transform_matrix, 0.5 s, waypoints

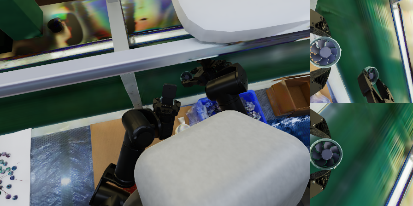R 502 -192 62, 44 33 -83, 60 -80 0, 65. L 387 -59 103, 60 -25 -76, -37 -93 1, 64. Camera 137 54 843, 32 -7 -95, -21 -98 0
right matrix: 0.663 0.603 0.443 0.502 0.504 -0.797 0.332 -0.192 0.553 0.003 -0.833 0.062; gripper: 0.065
left matrix: 0.707 -0.367 0.604 0.387 -0.273 -0.930 -0.246 -0.059 0.652 0.009 -0.758 0.103; gripper: 0.064

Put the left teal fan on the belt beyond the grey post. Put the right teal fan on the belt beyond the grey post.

right matrix: 0.741 0.452 0.496 0.552 0.375 -0.892 0.253 -0.252 0.557 -0.001 -0.831 0.011; gripper: 0.059
left matrix: 0.765 0.016 0.644 0.478 0.011 -1.000 0.011 -0.084 0.644 -0.001 -0.765 0.048; gripper: 0.059
